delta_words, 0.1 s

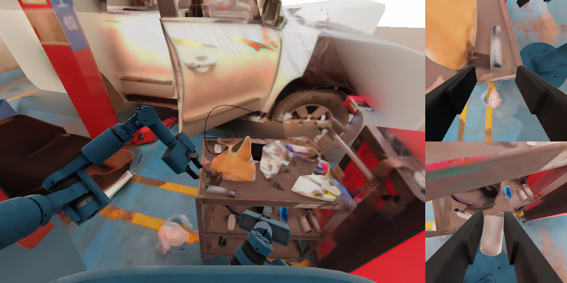R 204 642 318, 33 77 55, 91 -8 -42, 24. L -59 545 472, 55 83 -12, -22 0 -98, 50. Base. Camera 1398, 0 63 77, 100 -1 0

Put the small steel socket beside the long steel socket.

R left 15 up 47 away 18 tipnear 1 ccw 4 tipleft 2 close 24 L right 0 tipaway 0 close 1 B500500500
